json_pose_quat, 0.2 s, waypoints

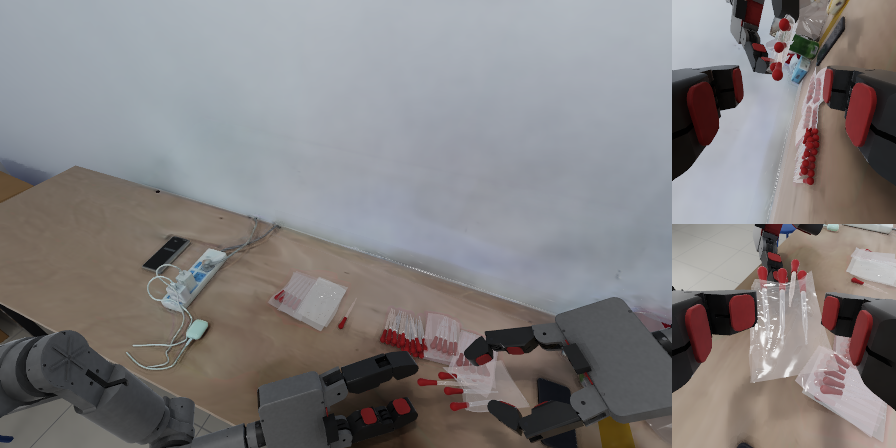R 391 -283 150, -1 83 -56, 100 2 1, 53. L 405 -139 130, 28 -96 -2, -30 -6 -95, 106. Base. Camera 133 0 805, 75 0 -66, 0 -100 -1
{"right": {"position": [0.391, -0.283, 0.150], "rotation": [0.333, -0.617, -0.632, -0.330], "gripper": 0.053}, "left": {"position": [0.405, -0.139, 0.130], "rotation": [0.008, 0.209, -0.684, 0.699], "gripper": 0.106}, "base": [0.000, 0.000, 0.000]}

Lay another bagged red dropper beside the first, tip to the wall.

{"right": {"rotation": [0.332, -0.618, -0.632, -0.330], "gripper": 0.044}, "left": {"position": [0.405, -0.139, 0.129], "rotation": [0.010, 0.215, -0.683, 0.698]}}
